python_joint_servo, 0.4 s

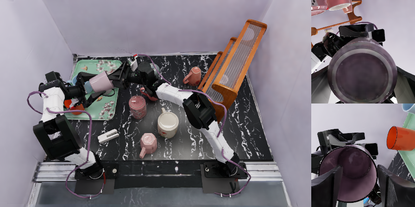R joints 46 136 108 28 -31 81, 383 243 222, 24 97 -2, 17 -6 -98, 58. L joints 25 88 70 -53 59 -94, 347 292 230, 51 -70 -49, 86 45 25, 85. Camera -179 20 953, 50 1 -86, 0 -100 -1
right.servo_j([0.795, 2.379, 1.880, 0.495, -0.538, 1.409])
right.gripper.move(0.058)
left.servo_j([0.445, 1.542, 1.221, -0.933, 1.021, -1.643])
left.gripper.move(0.085)

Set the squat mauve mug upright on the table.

right.servo_j([0.803, 2.419, 1.891, 0.487, -0.529, 1.412])
left.gripper.move(0.044)
